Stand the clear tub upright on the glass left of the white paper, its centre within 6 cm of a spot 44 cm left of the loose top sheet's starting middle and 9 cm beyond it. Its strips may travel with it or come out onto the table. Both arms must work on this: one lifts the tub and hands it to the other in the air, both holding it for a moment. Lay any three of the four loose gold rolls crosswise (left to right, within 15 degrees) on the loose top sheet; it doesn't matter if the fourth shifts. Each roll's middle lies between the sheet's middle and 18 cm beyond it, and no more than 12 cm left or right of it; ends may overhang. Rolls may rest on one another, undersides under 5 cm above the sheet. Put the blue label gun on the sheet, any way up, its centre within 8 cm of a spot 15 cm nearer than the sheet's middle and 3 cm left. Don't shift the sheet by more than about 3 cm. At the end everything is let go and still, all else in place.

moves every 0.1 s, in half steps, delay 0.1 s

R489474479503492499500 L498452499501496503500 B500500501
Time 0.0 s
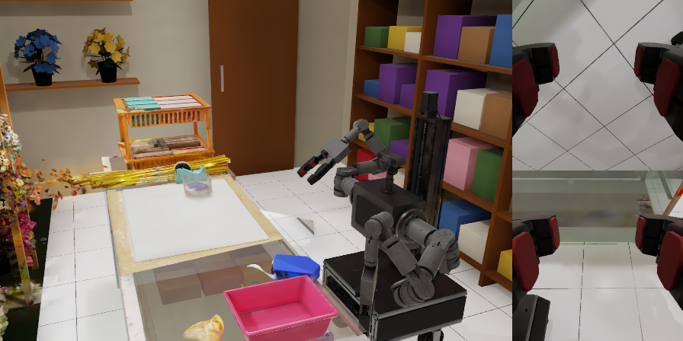C520 R571734865426561472466501594106e692721894 L609805627502600499538500593106e648741604 E500508

R476450456506484496500 L501406496500494504500
R473442449507480494500 L503390493500494506500e482438514
R473442449507480494500 L504402491505494515500e508450497
R485466473504488495500 L504438495500496504500
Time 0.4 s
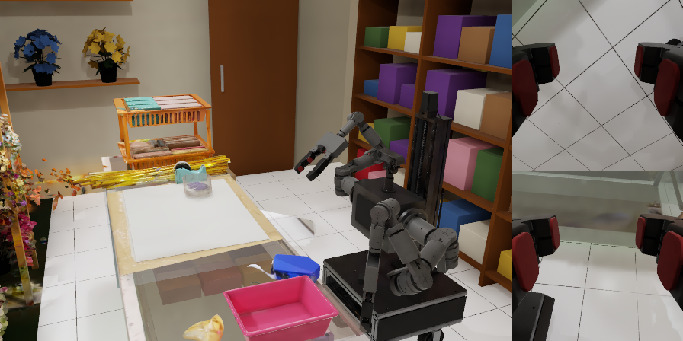C520 R567724856431564466455499589106e686708897 L608787627496600501534500594106e646731605 E500508

R496492494 L503474497494498493500
R489474479503492497500 L505454493500498504500
R488474480503492497500 L505450493500498500500
R485464473505490498500 L506438490502496505500
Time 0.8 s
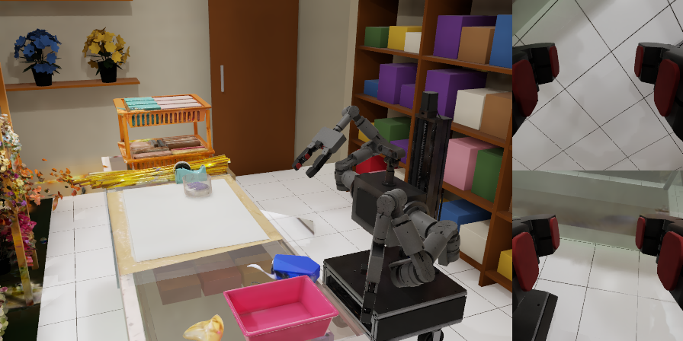C520 R564718851434566463449498586106e683695900 L608778626494600502532500595106e648723604 E500508

R488474480503492497500 L505446493498496499500
R484466470504488495500e470428523 L507438492500496504500
R489474479503492497500 L505448493498498499500
R496492494 L504474495495500492500
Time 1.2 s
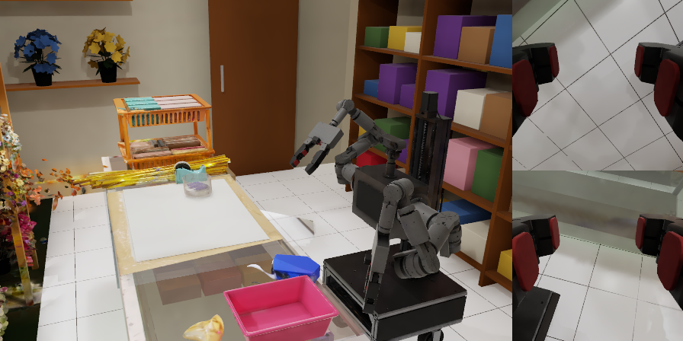C520 R561711845439568459442497582106e678683903 L609766624491600502529500596106e650713603 E500508

R488474480503492497500 L505454491500498504500
R488474480505492498500 L505450493499496502500
R485464473505488498500 L509440488502496505500
R488474480503492497500e472442521 L506448490498498499500
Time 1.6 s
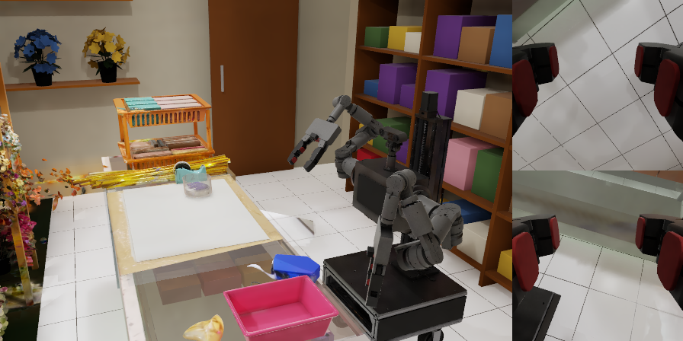C520 R559706841442569457438496579106e674672906 L609757623490599502527501596106e651704602 E500508

R483464472503490497500 L509440486500496504500
R489474479503492497500 L505446491498496499500
R485464473503488497500 L509440487502496505500
R488474480503490497500 L508446490499498497500
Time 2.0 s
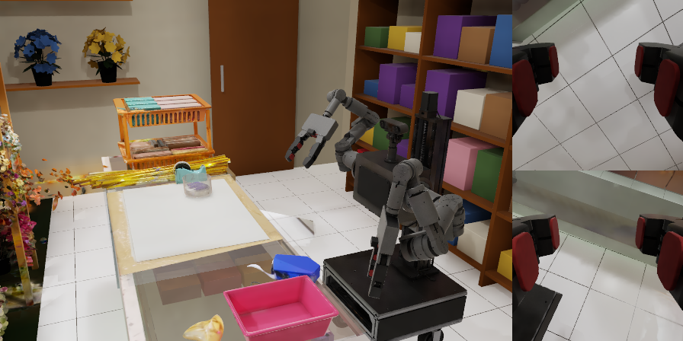C520 R556699836446571455433496574106e668659909 L610745621487599503525501597106e654694601 E500508

R483464472505490498500 L512440485500496504500
R489474479505492498500 L507446488496496499500
R485464473503488497500e451426516 L511440483500496504500
R490474481503492497500e459440518 L507448488499496497500
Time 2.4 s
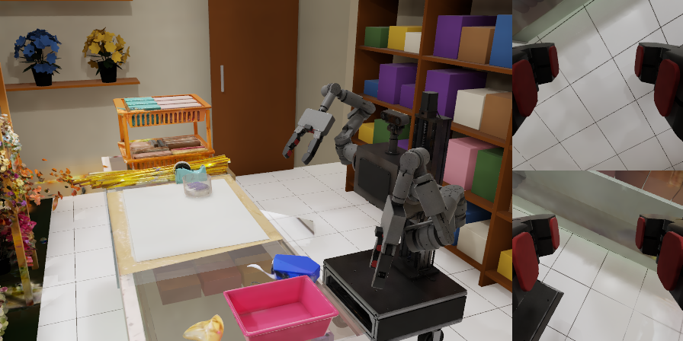C520 R553693830451573452427496568106e661644912 L611734619484599503522501597106e657683599 E500508

R485464473505490498500 L512440485500496504500
R489476479505490498500 L509448488497498497500
R484466470504488495500 L513440482500496504500
R489474479503492497500 L510448487499496497500
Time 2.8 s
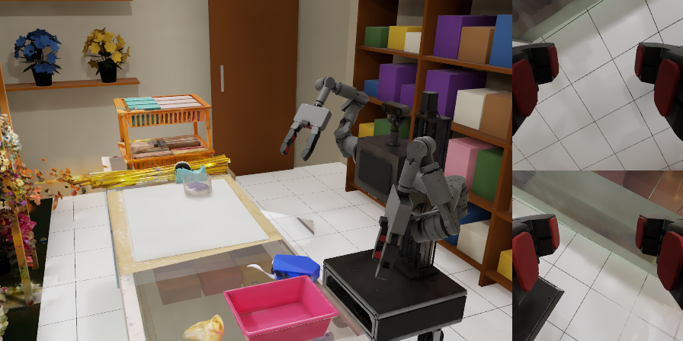C520 R550686825456575451422495562106e651631915 L613722616482598503520501598106e660673597 E500508

R485466473503490497500 L513440482500496504500
R491476479503490497500 L508448486497498497500
R485464471505488498500 L514440480500496504500
R491474479505492498500 L510448485498496499500
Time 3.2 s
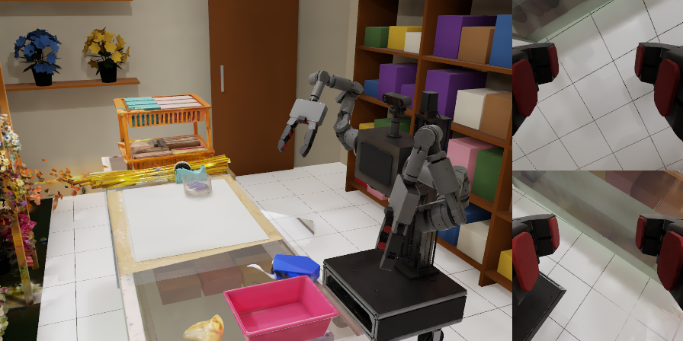C520 R547679819462577449417496555106e641615915 L614710613479598504517500598106e664662596 E500508

R485464473503488497500 L514440480499496502500
R490476481504490495500e447444505 L510450487499498497500
R485466473505490498500 L515440478500496504500
R489476479505492498500 L513452484498496499500
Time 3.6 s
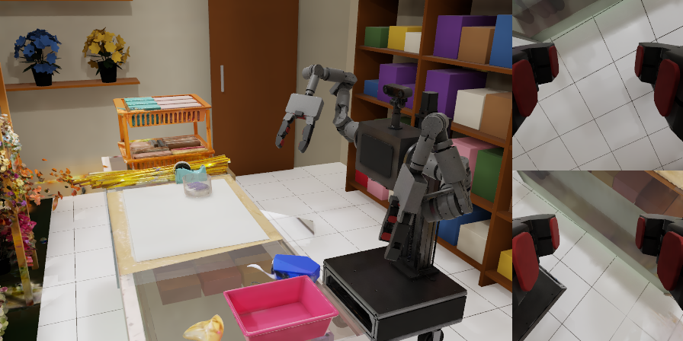C520 R544673813466579448413496550106e632604914 L616700610478598502514501599106e667652595 E500508

R485468471504488495500 L517442479499496502500
R490476481503490497500 L510452485500498500500
R485464473503490497500 L516442476500496504500
R491474479505492498500 L514454482498496499500
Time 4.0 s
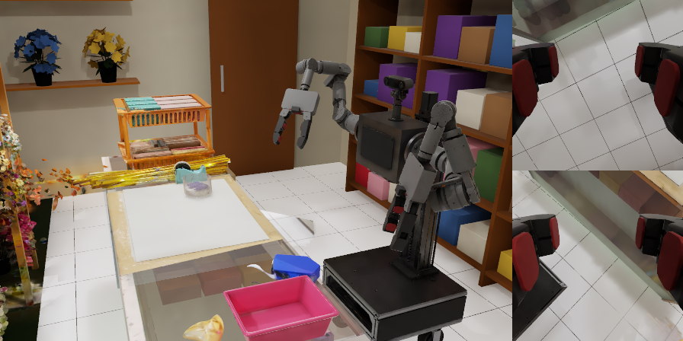C520 R541666808472580447410497543106e622591912 L618689606476597502512501599106e671643593 E500508

R485466473505488498500e447442482 L518444477499496502500
R490476481503490497500e452456492 L513452484500498500500
R487466472503488497500 L518442477500496504500
R491476479503492497500 L514454480500496500500
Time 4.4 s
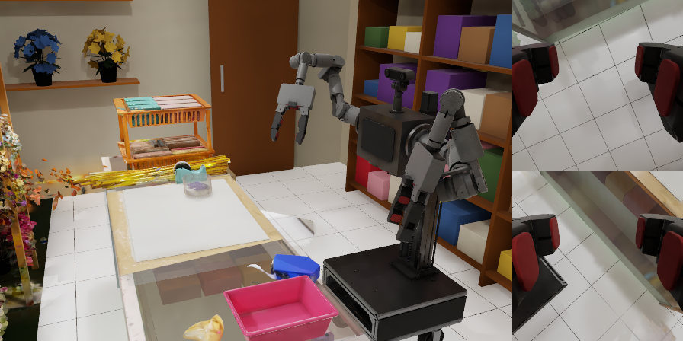C520 R538659802477582447407497536106e612580908 L621678602474596502509501600106e675633592 E500508

R487470473506490496500 L518444475501496503500
R490476481505492498500 L514456482500498500500
R487468472505488498500 L516444474499496504500
R491478479503490497500 L516456481498496499500
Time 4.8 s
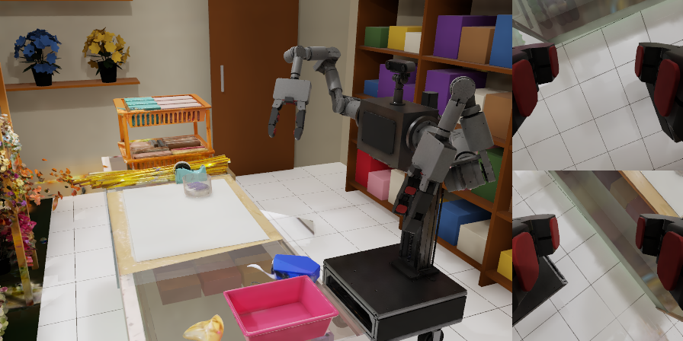C520 R536652797482583448404498529106e605568902 L623667597471596502507500600106e679624591 E500508

R487468472504488495500 L521444474501494503500
R490476481503492497500 L516456481500496500500e525452497
R487470473506488496500 L519444473499496504500
R490478481505490498500 L514456480500498500500
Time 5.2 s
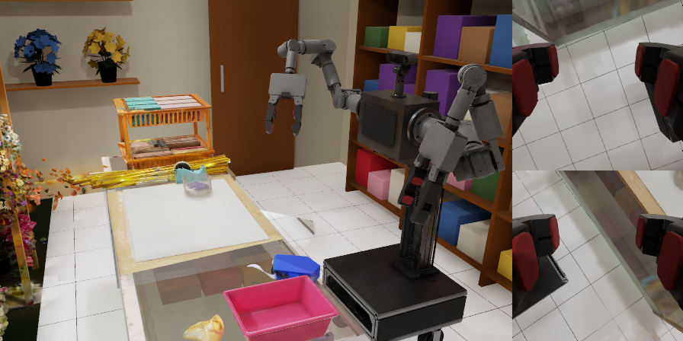C520 R532646791488585448402499522106e597558895 L626657592469595501503500600106e684615591 E500508

R491472473504488495500 L519446473501496503500
R493476480503492497500 L517456479500498500500e533448498
R500496494 L507482492
R503504503 L504498500
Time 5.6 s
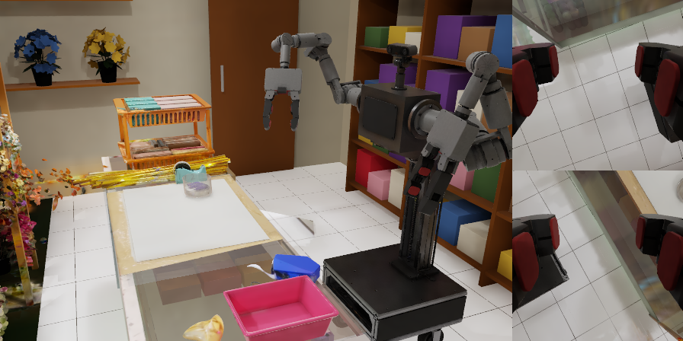C520 R530640786492586449401500516106e590550888 L629647587468595500501500600106e690606590 E500508

R500504504 L504502501
R501504503 L504502500
R501504503 L504502500
hold
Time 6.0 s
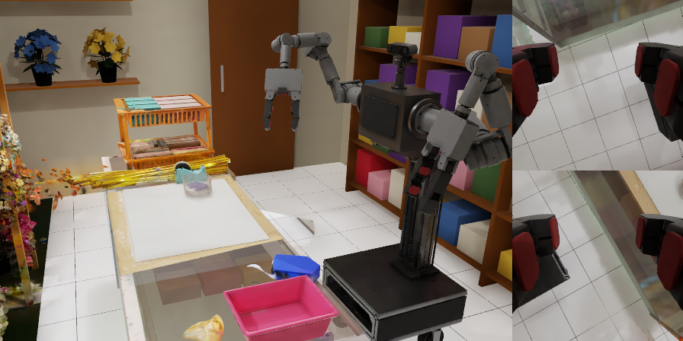C520 R530640786492586449401500515106e590549888 L629647588468595500501500600106e690605590 E500508

hold
hold
hold
E500711
E500711
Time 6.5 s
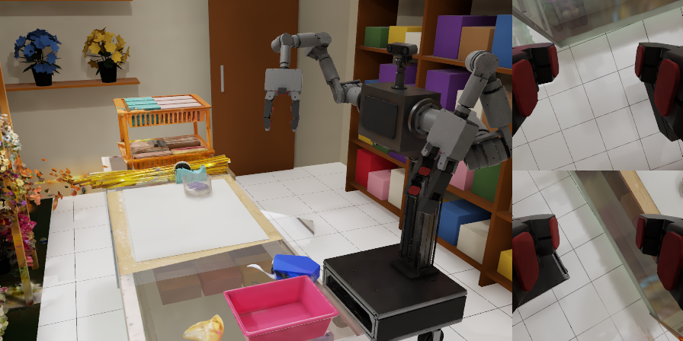C520 R530640786492586450401500515106e590549888 L629647588468595500501500600106e690605590 E500513

E500665
E500594
E500526
hold
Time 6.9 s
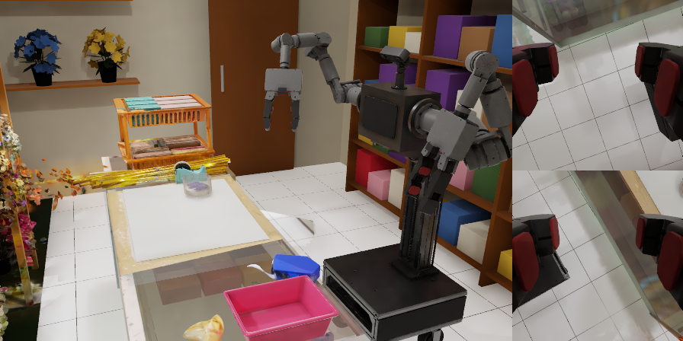C520 R530640786492586450401500515106e590549888 L629647588468595500501500600106e690605590 E500550

hold
L500502500e497500501
L504506501503498499500e503506499
L508516501505496498500e509510499
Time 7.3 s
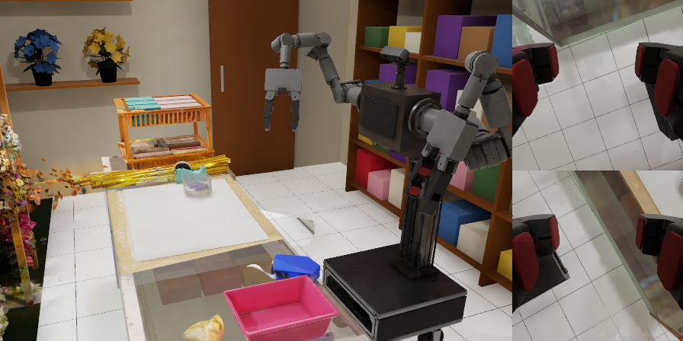C520 R530640786492586450401500515106e590549888 L630648588469595500501500600106e691606590 E500550

L511524500507494498500e518518498
L515530499509492499500e526522499
L522532498509492499500e532524500
L527534497510492497500e536522501
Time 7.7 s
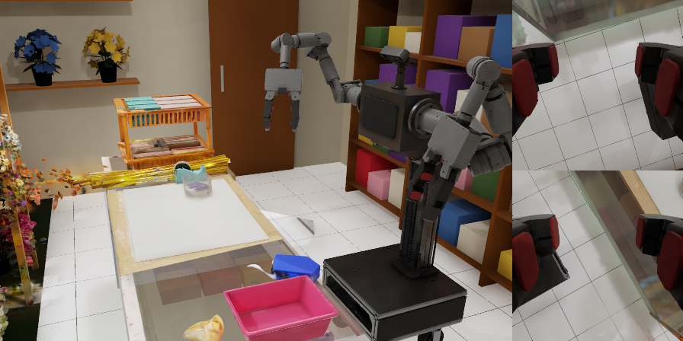C520 R530640786492586450401500516106e590549888 L632654588470595504497494600106e694609590 E500550

L529536496510490497500e540520503
L533534493508488497500e545518505
L536532490504488495500e547510507
L537526488502488494500e547502507
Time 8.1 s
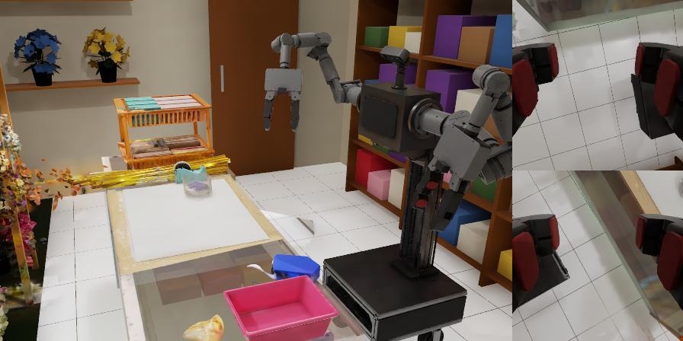C520 R530640786492586450401500516106e590549888 L639661587471595508489488599106e703613591 E500550

L535522488500490494500e546494509
L533516487498492493500e541486510
L528510487494494493500e536478512
L525506490493496491500e530472512
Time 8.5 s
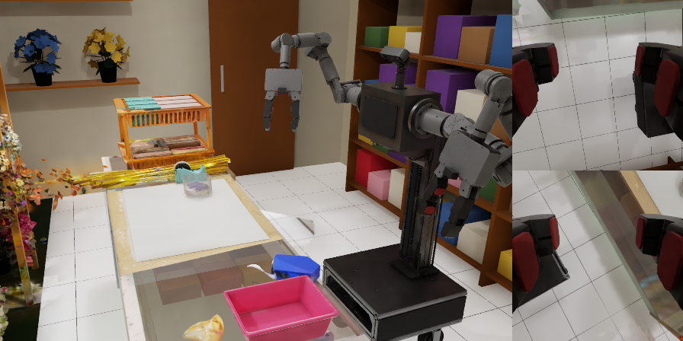C520 R530640786492586450401500516106e590549888 L646665584474597505481490598106e712611593 E500550

L517504494492500488500e518464509
L510502497489504489500e510462508
L499500504489508489500e502462507
L491502512492512488500e491460507
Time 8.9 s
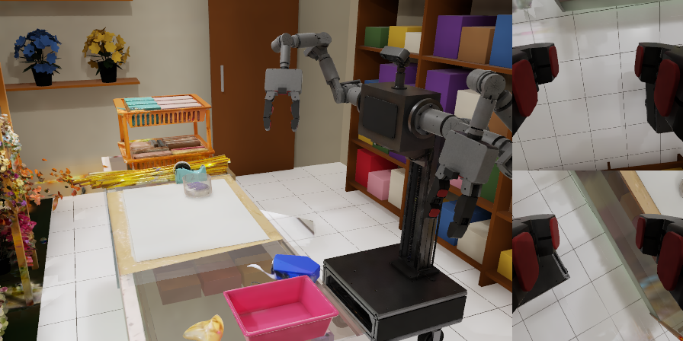C520 R530640786492586450401500516106e590549888 L649665583481598498481498598106e716604594 E500550

L484508519492514488500e480464503
L480516531494518487500e471470502
L475518537496520488500e466472500
L472522545498522489500e462478498
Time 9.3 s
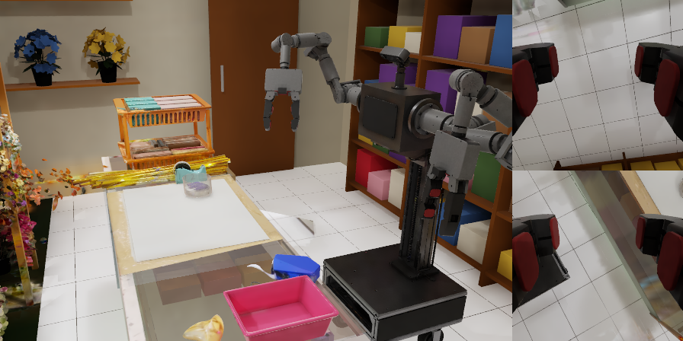C520 R530640786492586450401500516106e590549888 L644668588490599495494505600106e711596595 E500550

L472526549500522489500e460484497
L472526551501522492500e460490497
L477528553503520493500e462494498
L482528553505520493500e464496499
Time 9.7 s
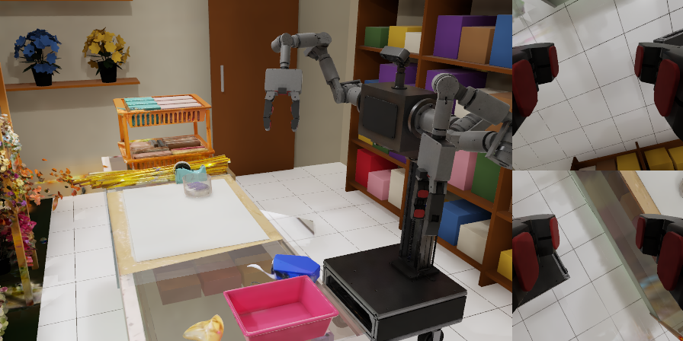C520 R530640786492586450401500516106e590549888 L639672598495600496508504600106e704594595 E500550

L486526548505516493500e468500498
L489522541504512495500e471500497
L493516529503510497500e481502499
L497508518501506496500e487500499
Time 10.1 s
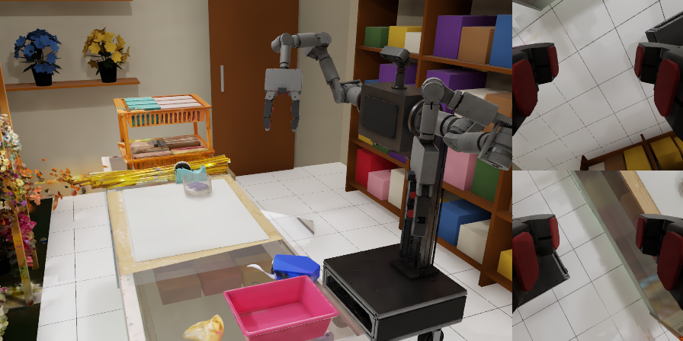C520 R530640786492586450401500516106e590549888 L635677607499600499519501598106e698594594 E500550

L500502506e494498500
hold
hold
hold
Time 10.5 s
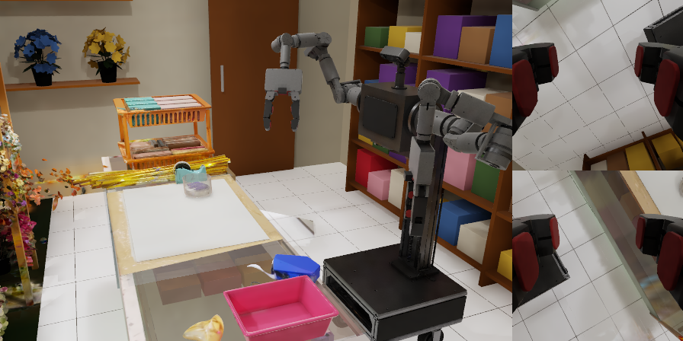C520 R530640786492586450401500516106e589549888 L635678609500600500521500598106e695593594 E500550

hold
B505500500
B510500500
B515499500
B518499499
B519498499
B520498499
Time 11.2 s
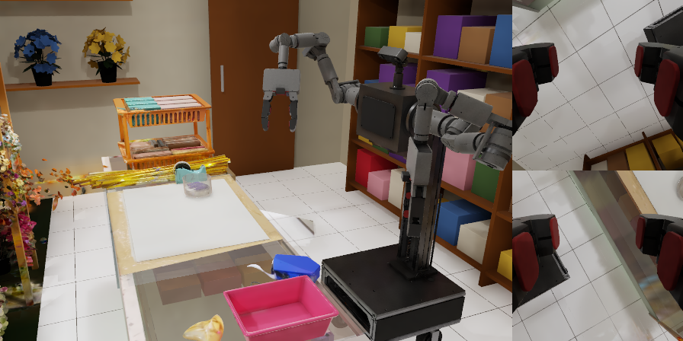C520 R527640785492586450401500516106e586549887 L632678607500600500521500598106e692593593 E500550

B520498500
B520498500
B520498500
B520497499
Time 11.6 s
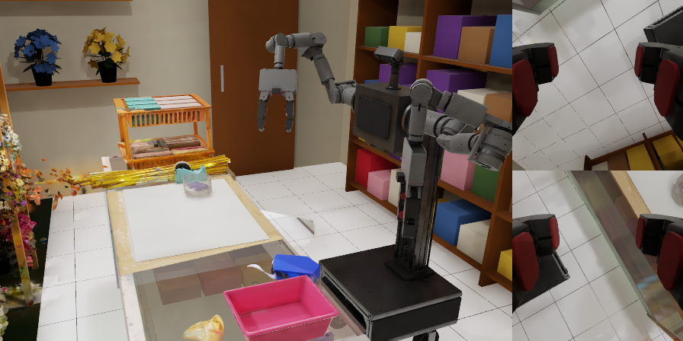C520 R523640784492586450401500516106e582549885 L627678606500600500521500598106e688593592 E500550

B520497499
B520497499
B520498499
B519498499
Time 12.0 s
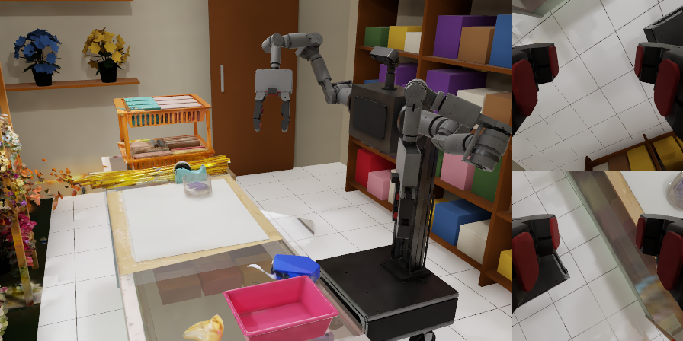C520 R518640783492586450401500516106e578549884 L622678605500600500521500598106e683593590 E500550

B519498500
B519498500
B520497499
B520497499
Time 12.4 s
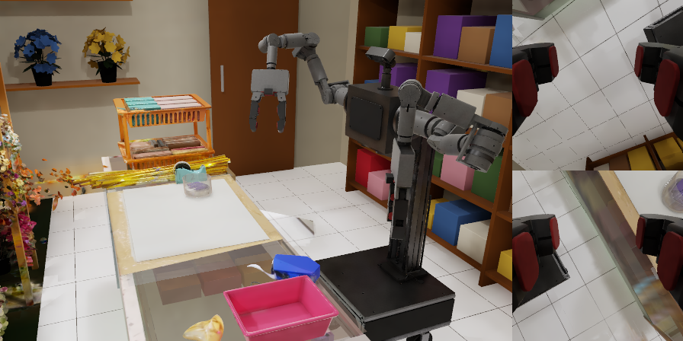C520 R513640781492586450401500516106e573549883 L618678603500600500521500598106e678593589 E500550

B520497499
B520497500
B520498500
B520498499
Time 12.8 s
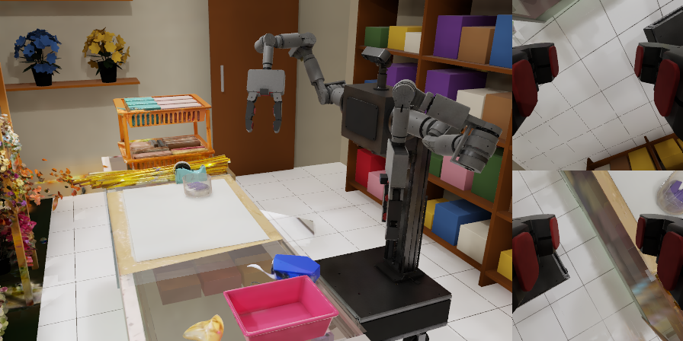C520 R508640780492586450401500516106e568549881 L613678602500600500521500598106e673593588 E500550

B520498499
B520498499
B519497499
B519497499
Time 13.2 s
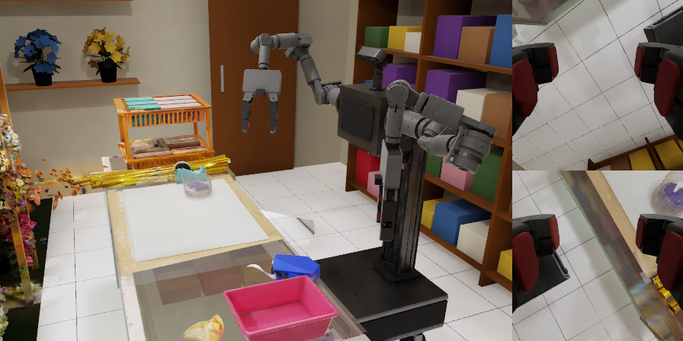C520 R503640779492586450401500516106e563549880 L607678600500600500522500598106e668593586 E500550

B519497500
B520498500
B520498499
B520498499
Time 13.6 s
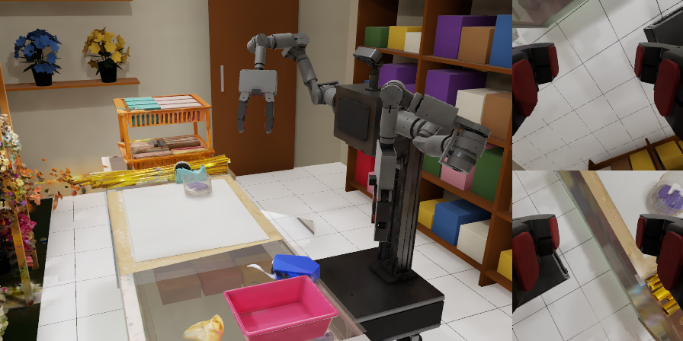C520 R499640778492586450401500516106e559549879 L603678599500600500522500598106e663593585 E500550

B520498499
B520497499
B520497500
B520497500
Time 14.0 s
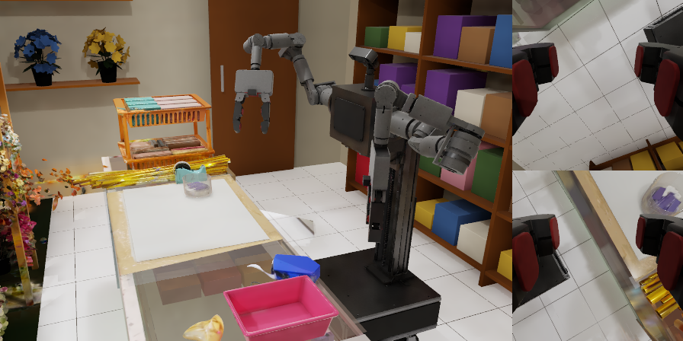C520 R494640776492586450401500516106e554549877 L598678598500600500522500598106e658593583 E500550

B520497499
B519498499
B519498499
B519498499
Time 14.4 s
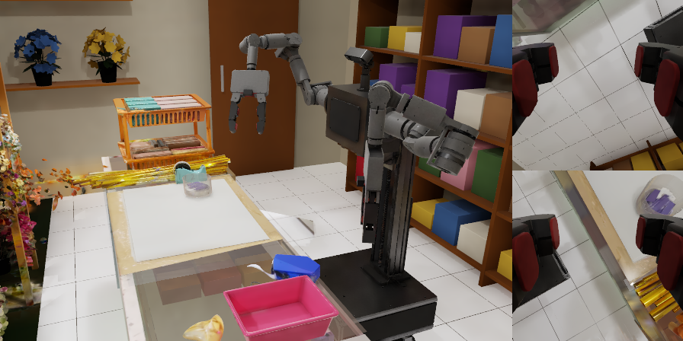C520 R489640775492586450401500516106e549549876 L592678597500600500522500598106e653593582 E500550

B520498500
B520497500
B520497499
B520497499
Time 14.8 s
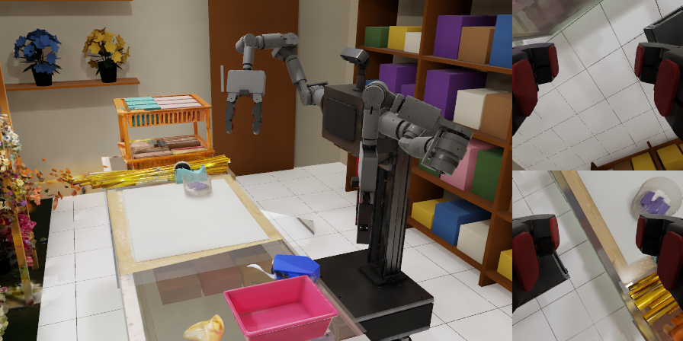C520 R484640774492586450401500516106e545549875 L588678595500600500522500598106e649593581 E500550

B520498499
B520498499
B520498500
B520498500
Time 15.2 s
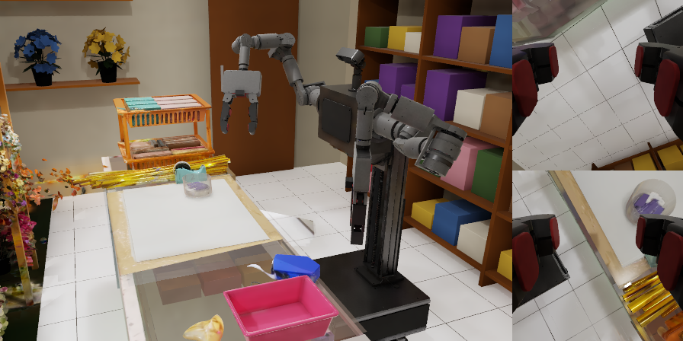C520 R479640772492586450401500517106e540549873 L582678594500600500522500598106e643593579 E500550

B519497500
B519497499
B519497499
B520498499
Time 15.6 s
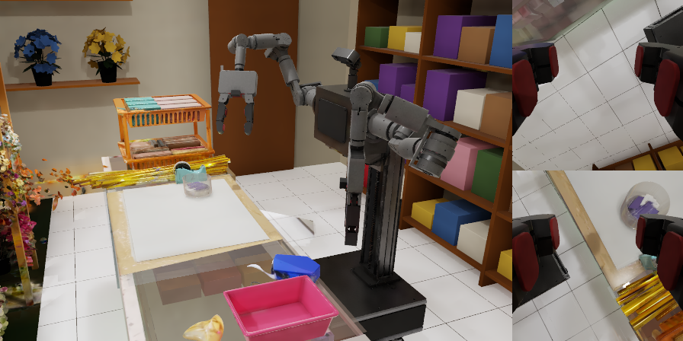C520 R474640771492586450401500517106e535549872 L578678593500600500522500598106e638593578 E500550

B520498499
B520498499
B520498500
B520497500
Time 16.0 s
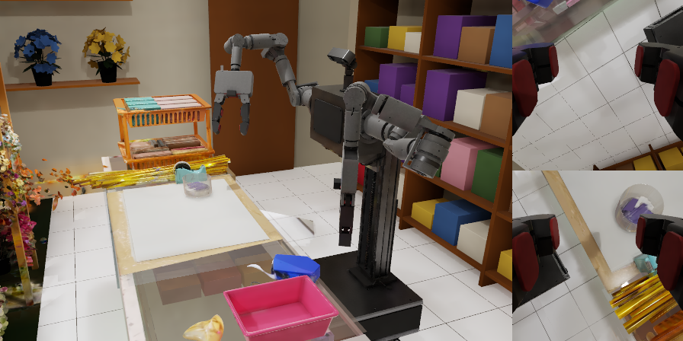C520 R470640770492586450401500517106e531549871 L573678591500600500522500598106e634593577 E500550

B520497499
B520497499
B520497499
B519498499
